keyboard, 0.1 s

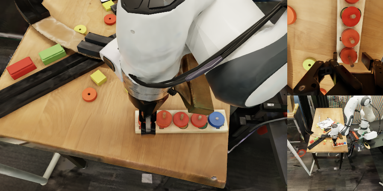R 8 507 205, 0 100 0, 1 0 -100, 53. Camera 544, 0 89 46, 100 0 0

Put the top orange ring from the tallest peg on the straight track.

> x3
